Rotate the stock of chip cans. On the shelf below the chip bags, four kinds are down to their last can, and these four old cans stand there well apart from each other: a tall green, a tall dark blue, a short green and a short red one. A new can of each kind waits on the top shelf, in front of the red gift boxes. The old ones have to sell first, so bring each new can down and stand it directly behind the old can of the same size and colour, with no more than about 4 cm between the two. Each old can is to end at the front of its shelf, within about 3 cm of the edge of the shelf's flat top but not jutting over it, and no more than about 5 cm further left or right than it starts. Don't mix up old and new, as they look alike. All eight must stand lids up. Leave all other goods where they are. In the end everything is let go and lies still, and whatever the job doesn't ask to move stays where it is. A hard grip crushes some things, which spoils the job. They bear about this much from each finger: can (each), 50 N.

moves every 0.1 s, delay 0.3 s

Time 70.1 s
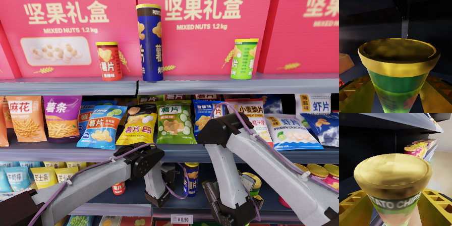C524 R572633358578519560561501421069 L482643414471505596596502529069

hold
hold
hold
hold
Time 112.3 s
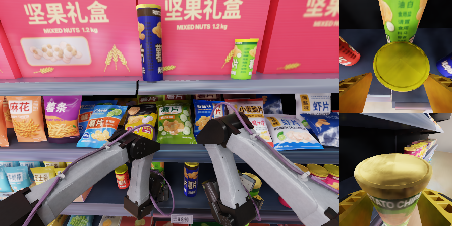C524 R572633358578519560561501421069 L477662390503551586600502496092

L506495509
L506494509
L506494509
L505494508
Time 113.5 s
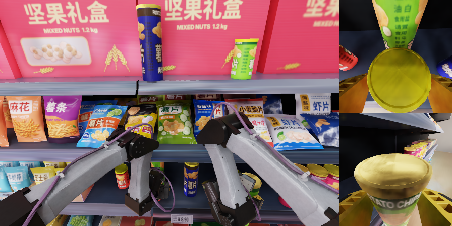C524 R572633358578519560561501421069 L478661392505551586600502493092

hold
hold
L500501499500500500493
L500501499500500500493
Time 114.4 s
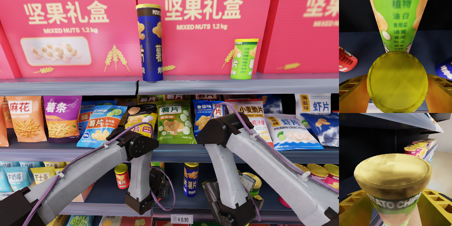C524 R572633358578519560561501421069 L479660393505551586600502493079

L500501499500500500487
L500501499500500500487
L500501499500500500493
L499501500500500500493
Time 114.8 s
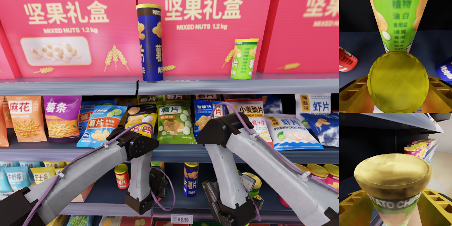C524 R572633358578519560561501421069 L479660393505551586600502493063

L499501500500500500493
hold
hold
hold
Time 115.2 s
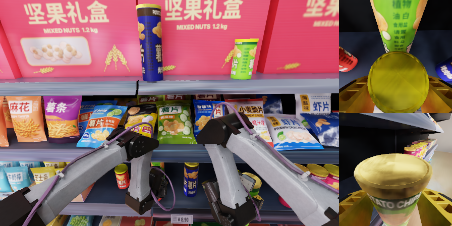C524 R572633358578519560561501421069 L479660393505551586600502493063

R489500504501497500490 L500493499
R478501508501494499490 L500486499
R465501511502491498490 L500482499
R456502513502489497490 L501479501
R455503512502488496490 L502477504
R468503506501492496490 L502481504
R470503504501493495490 L497486498501499499490
R467501506502492496490 L492490493501498500490
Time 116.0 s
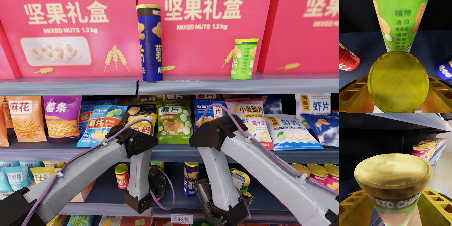C524 R561633362571518569569503428069 L478658392505552586600502493063

R459502508502490497490 L487491489502497500490
R466501506502492498490 L490488493503497499490
R465501505502492498490 L486482495506496498490
R464502505502491498490 L480478494507494497490
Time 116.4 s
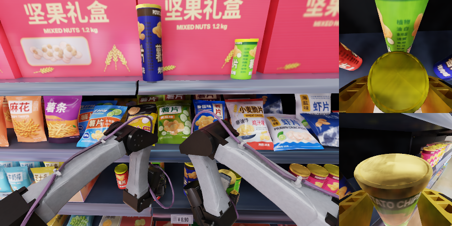C524 R550634365564515576576502436069 L477657390504553585600503493063

R458503506501490498490 L473476491508493497490
R465503504501491498490 L476476496508493497490
R463502505501491498490 L470476503508492497490
R461504505501490498490 L464477506508491497490
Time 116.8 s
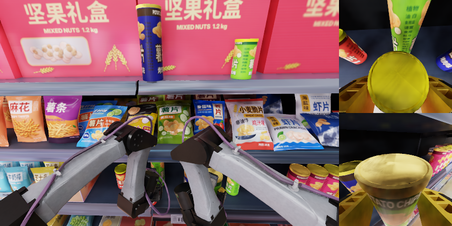C524 R539635367556513582582502443069 L472657384503555584600504494063

R455504505501488499490 L456479505507491498490
R462503504501489499490 L465480505506493498490
R460502505501487500490 L467485507505495498490
R458504507500486500490 L468488510505497498490
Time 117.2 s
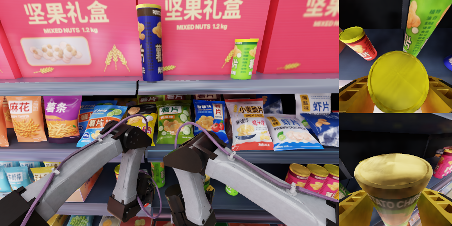C524 R527635369549511587587501451069 L462655382497553585600504501063

R450505508500483500490 L462491512504497499490
R455504507500485500490 L467493508503497499490
R453504507500483500490 L472497509
R453505507501482499490 L478499510
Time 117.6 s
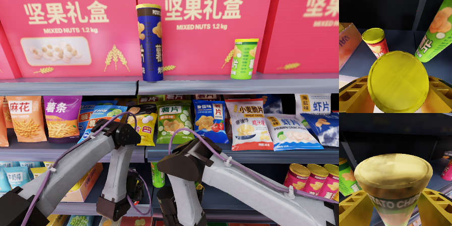C524 R517635371542509590591501458069 L450654384491552585600503509063

R447505508501480499490 L476501513502502500490
R454504506501482500490 L480501512503501500490
R452503509502480500490 L482503512
R450504513503479500490 L485506511500503499490
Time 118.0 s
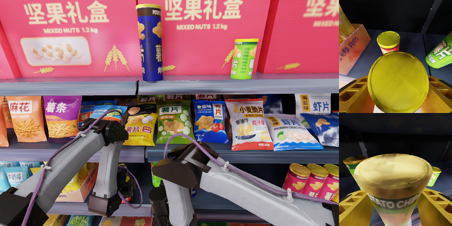C524 R505635373531508595595501469069 L440653387488552585599502513063

R454506513503479500490 L488508508499504499490
R458506517503478500490 L489515503498503500490
R463506522503476500490 L494522497496503500490
R467506529503475501490 L500526493496503500490
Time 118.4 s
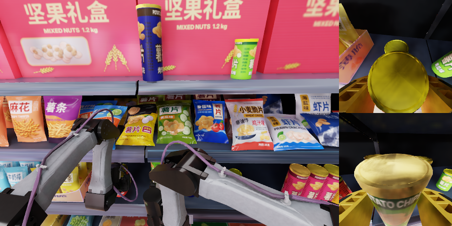C524 R494636376519507598598501481069 L433652394488548587599501513063

R473505532502476501490 L500527489495502500490
R478503526502480500490 L499523488496501500490
R477501521501480500490 L499519490496501500490
R475501516501480500490 L499516491497501500490
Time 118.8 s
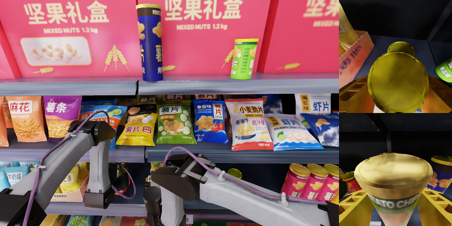C524 R486639383503506600600501497069 L431654397489548587599500513063

R475500513501481500490 L499515491
R476499510502483501490 L498515490
R481502506502487501490 L498515490497501500490
R485505504503489501490 L498513490
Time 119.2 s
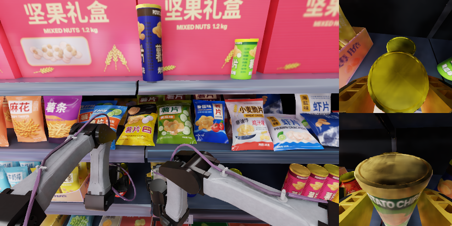C524 R484640390492508599600500508069 L431656397489548587599500512063

R487506501503491501490 L498512491
R488506500503492501490 L498511491
R489504501503493502490 L497511491
R488500502503493503490 L498510492
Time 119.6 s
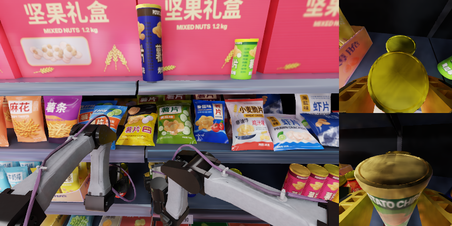C524 R482642392485509598599500515069 L432657396490549587599500512063

R489499501503493502490 L499505495
R490499500503493502490
R491499500503493502490 L501498501
R491499500503493502490 L500498501
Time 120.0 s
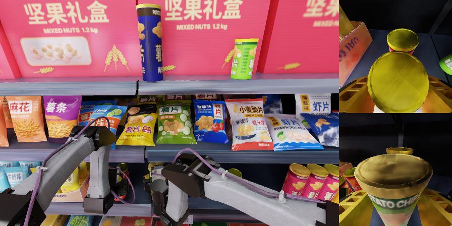C524 R481644392484509598599499516069 L431660394490551585599501512063

R491499500502494502490 L500498501
R491499500502494502490 L500498501
R492499499502494502490 L500498501
R494499499502495502490 L500498501
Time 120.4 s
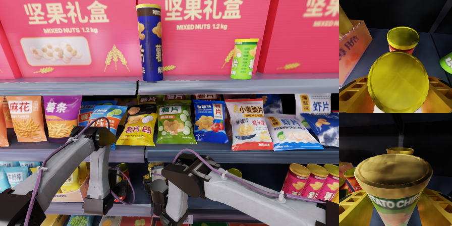C524 R481644392484508598599499517069 L431660394490551585599501511063

R495500498501496501490 L500498501
R496500498 L500498501
R497500498 L500498501
L500498501
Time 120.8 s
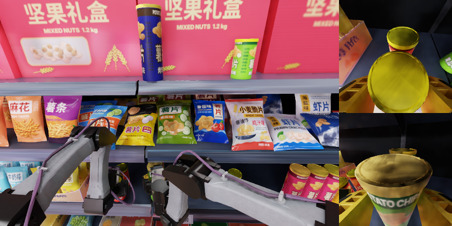C524 R480644393480507598598500520069 L431660394490551585599501511063

hold
hold
hold
R501502500500501501525 L500501500500499500531
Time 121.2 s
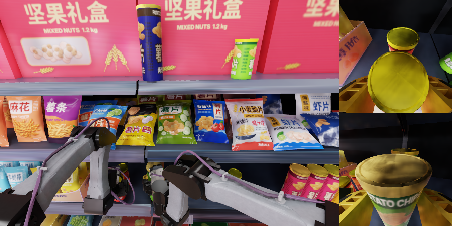C524 R479644393478506597598500522069 L431660394490551585599501511063

R502504500500501501525 L500504500500499500531
R502504500500501501517 L500504500500500500521
R502503500 L501505499
L501507496
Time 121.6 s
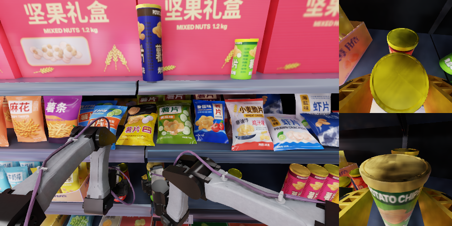C524 R479644393478506597597500522084 L431660394490550586599501511082

L500508495
L500509495497500500500
L500509495497500501500
R504498490497501500500 L500508495497500501500
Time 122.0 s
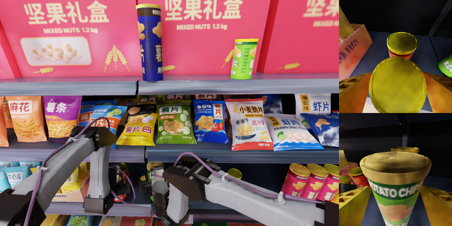C524 R479645393478506597597500522092 L431659395490548587599500511092

R507497479494501499500 L500506497
R512500467491501497500 L500504498
R507490464491500499500 L500503499
R500476475496501503500 L501503498
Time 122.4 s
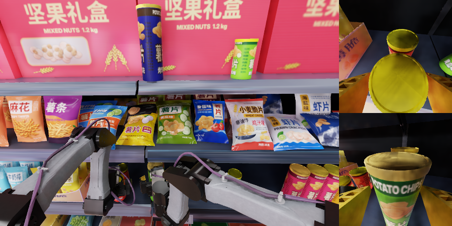C524 R481647391478508597597500522092 L431660394490549587599501511092

R494460479499504505500 L500503498
R492452479500506505500 L500503498
R492448474500507504500 L501502499
R492455483501506504500
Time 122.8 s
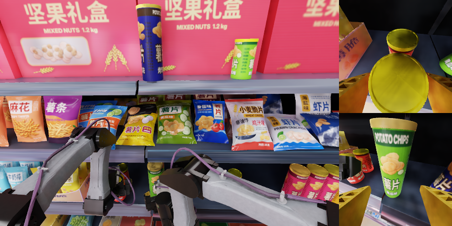C524 R486653377476523594596496526092 L431660394490549586599501511092

R494454487502507503500
R499453488501508501500
R500448484501509499500
R496453487501507499500
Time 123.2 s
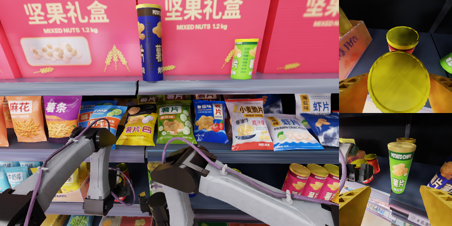C524 R482643369475524594597499526092 L431661394490551586599501511092

R496452488501507499500
R503456488500507497500
R506454486499508495500
R504459489500507496500
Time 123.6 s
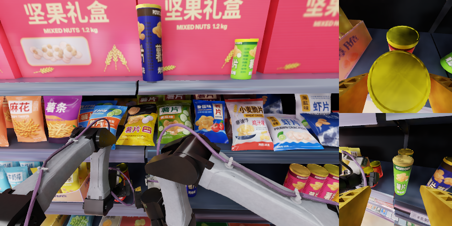C524 R479631365477522595597502523092 L431661394490551586599501511092

R504456492500506497500
R508456493500506495500
R511452492499507494500
R508458493500506495500
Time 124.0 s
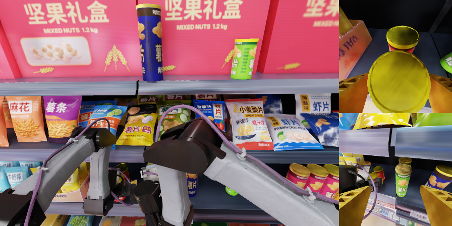C524 R478619361479521595598502521092 L431661394490551586599501511092

R508457494500505496500
R511459495500505494500
R515456496500506493500
R512459497500505494500
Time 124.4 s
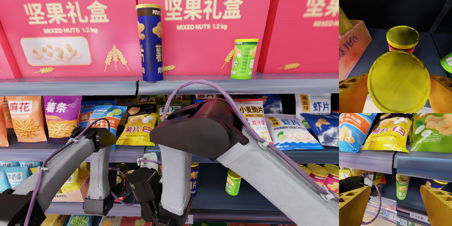C524 R477606360481520596598503519092 L431661394490551586599501511092

R513458497500505494500
R515460497500504493500
R517457496500504492500
R516463497500504493500
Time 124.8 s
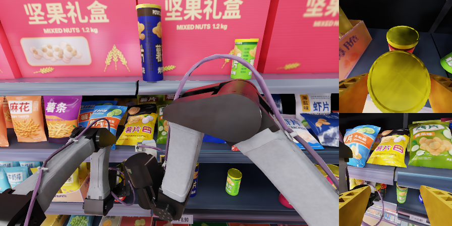C524 R477593361482519597598504517092 L431661394490551586599501511092

R516462497500504493500
R518462498500505491500
R519457498500505491500
R518462498501504491500
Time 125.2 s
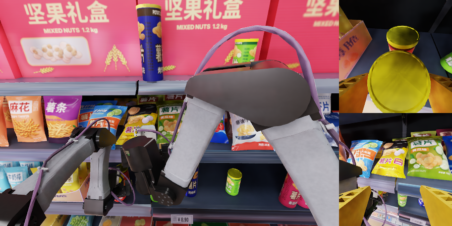C524 R477581361482518597598506517092 L431661394490551586599501511092

R516460498501504492500 L500498494499499499500
R515460498501504491500 L502497487497499499500
R514454498501503492500 L502496481495500499500
R512455499502503494500 L502494485497499499500
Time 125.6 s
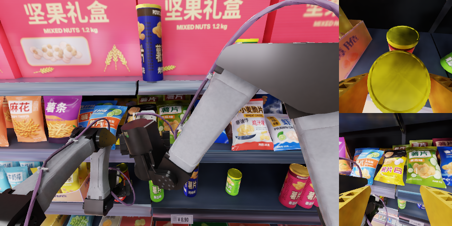C524 R478569360482516597598506517092 L431661394490551586599501511092

R511451499502503495500 L503489486498499498500
R511451499502503494500 L505485485498499497500
R512447498502503494500 L505484480497499497500
R513453498502503495500 L504485485498499497500
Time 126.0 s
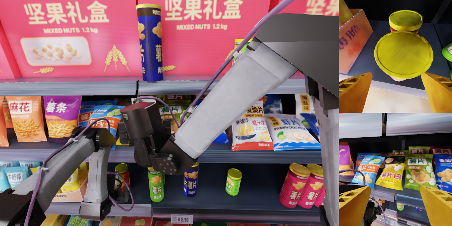C524 R478559360482516597598504517092 L430664386490558581599503511092

R514452498502502495500 L511486494
R515453499501502494500 L518485502505499498500
R515448499502502494500 L524484504506500499500
R517444500502501495500 L531484503508500500500
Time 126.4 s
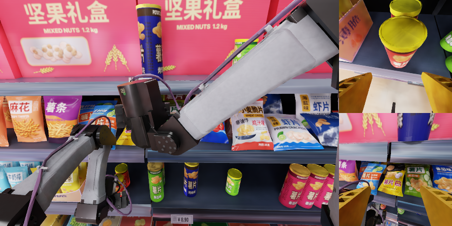C524 R478547360482514597598505518092 L431663378490564576599503510092

R518444500502501495500 L534485501509499501500
R518448499502500494500 L538486499510498501500
R516458498501500494500 L529489499509497500500
R516459498501499494500 L527491499509496500500
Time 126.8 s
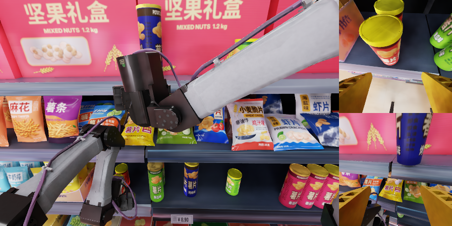C524 R479533361482511598598505517092 L440663376494563577600503505092

R517455499501499494500 L527493497510496500500
R518448500501498495500 L532494495510496500500
R518453498502498496500 L527496493508497500500
R519454497502498496500 L524497493509496500500
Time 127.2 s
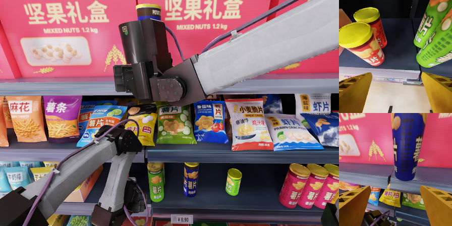C524 R481522362482510598598504517092 L453660374497559581600504501092

R518457497501498495500 L523497495510496501500
R517454498501498495500 L528496495511496501500
R517459497501498495500 L524496494510497500500
R518467495501498495500 L524495496510497500500
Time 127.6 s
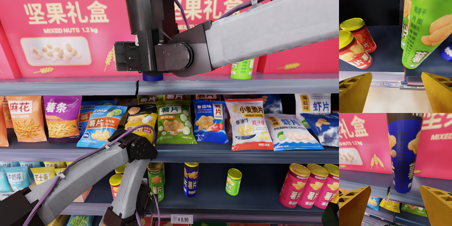C524 R483509364481507598598505519092 L466659373500551586600504498092

R518474494501498494500 L522495497511496500500
R518474494501499495500 L527494498512496500500
R517474493501499496500 L522495497510497500500
R517475493501499497500 L523494498510497501500
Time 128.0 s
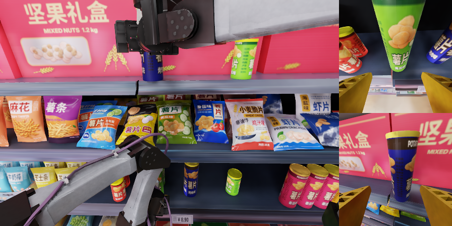C524 R484500365479506598598505520092 L479657373503542591600504495092

R516479492501500497500 L522494499510496502500
R517481493501500497500 L528492500511497502500
R516481493502500497500 L523495497509498503500
R516482492502500497500 L522495498508497503500
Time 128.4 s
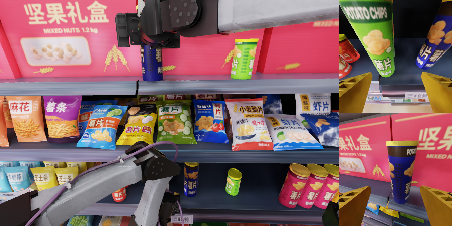C524 R484497365478506597598504522092 L489655373505533594600502494092

R516482492502500497500 L521496500508497504500
R516482492 L526494503509497503500
R516482492 L521496501507497504500
R516482492 L518498499506497505500
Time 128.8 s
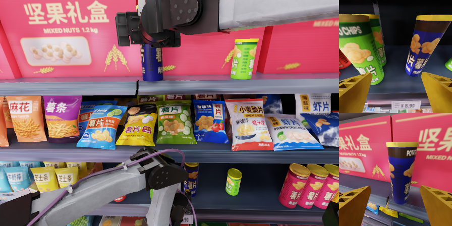C524 R484496365478507597598502522092 L502650375507521598600499493092

R515484493 L513500499504497506500
R510489496 L513502499504498506500
R503498499 L511503498503498506500
R498505501 L509505497502498505500
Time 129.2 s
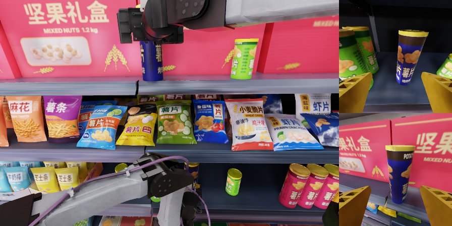C524 R487493364478506597598501522092 L513646377507511599600498493092

R497507502 L506507496501498505500
R497506502 L503509496500498505500
R497505502 L502510497500498506500
R497505502 L501511496500498506500
